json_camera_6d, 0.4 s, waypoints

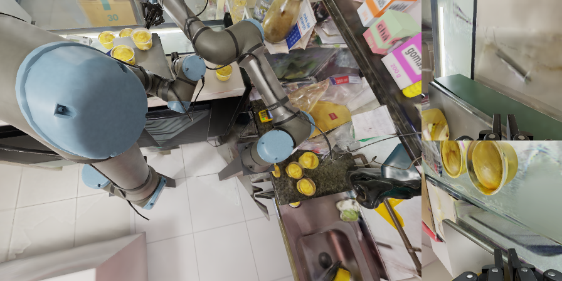R -340 -605 822, -62 64 45, 61 4 79, 10. L -176 -351 756, -39 -37 84, 16 87 46, 9. Camera 746, 7 -31 -95
{"right": {"position": [-0.340, -0.605, 0.822], "rotation": [-0.485, -0.769, 0.418, 0.613, 0.042, 0.789], "gripper": 0.010}, "left": {"position": [-0.176, -0.351, 0.756], "rotation": [0.906, -0.317, 0.279, 0.162, 0.871, 0.463], "gripper": 0.009}}

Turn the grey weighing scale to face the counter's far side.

{"right": {"position": [-0.340, -0.599, 0.830], "rotation": [-0.501, -0.754, 0.426, 0.612, 0.040, 0.790], "gripper": 0.010}, "left": {"position": [-0.186, -0.366, 0.775], "rotation": [0.905, -0.328, 0.272, 0.173, 0.866, 0.469], "gripper": 0.010}}
